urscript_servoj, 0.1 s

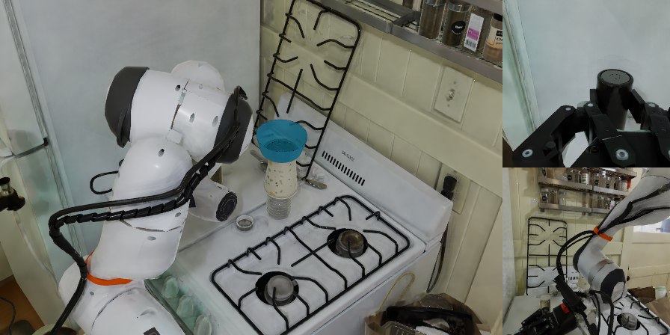R joints -4 23 37 -138 109 126 14, 357 461 127, -4 97 -25, 100 4 3, 39. Camera -265 -505 1084, 57 51 -65, 67 -75 0
servoj([-0.0663, 0.4097, 0.6508, -2.4170, 1.9046, 2.2007, 0.2417])
rq_move(142)

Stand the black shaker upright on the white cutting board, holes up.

servoj([-0.0757, 0.4683, 0.6482, -2.4067, 1.9195, 2.1793, 0.2152])
rq_move(172)
